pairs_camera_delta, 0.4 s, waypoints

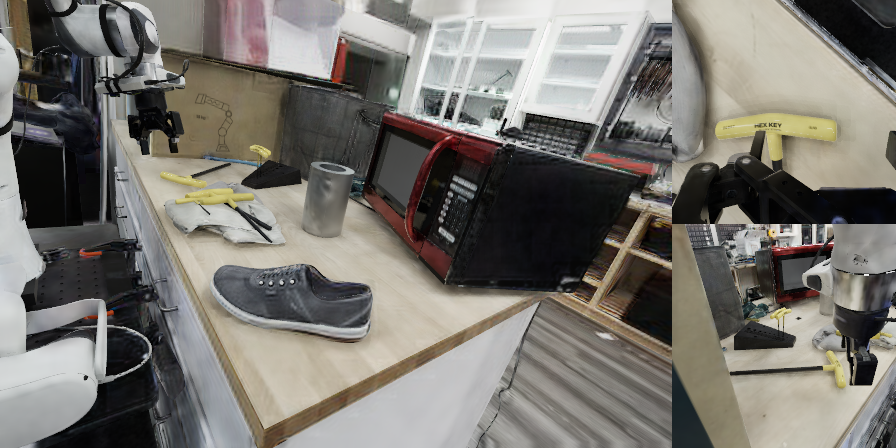R -469 -185 867, 5 97 23, -97 -1 26, 88. Camera 311, 19 -91 -37

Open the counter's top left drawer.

position x=-165 y=+26 z=+29 rotation rx=+15.6 ry=-12.3 rz=-21.5
